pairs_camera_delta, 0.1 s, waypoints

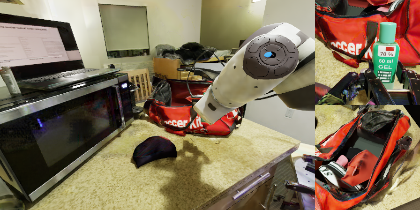R 185 20 535, 6 26 96, 100 5 -8, 39. Camera 406, -5 -93 -37

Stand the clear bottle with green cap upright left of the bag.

position x=+13 y=+23 z=-33 rotation rx=+16.1 ry=-3.2 rz=-2.9 grip=-39
